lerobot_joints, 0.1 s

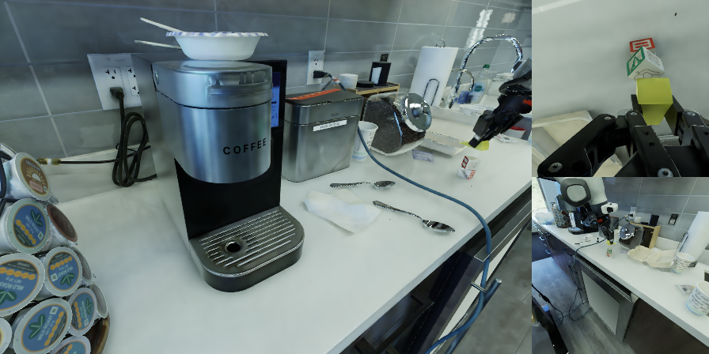R joints -25 10 1 -124 9 154 -18, 584 -257 110, 32 -8 -94, 24 97 0, 29. Camera 347 617 367, 73 -48 -49, -55 -84 1
{"j1.pos": -24.9, "j2.pos": 10.1, "j3.pos": 0.5, "j4.pos": -124.4, "j5.pos": 8.8, "j6.pos": 153.7, "j7.pos": -18.3, "grip.pos": 33}

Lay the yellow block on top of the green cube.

{"j1.pos": -25.0, "j2.pos": 10.4, "j3.pos": 0.6, "j4.pos": -125.0, "j5.pos": 9.0, "j6.pos": 154.7, "j7.pos": -18.8, "grip.pos": 0}
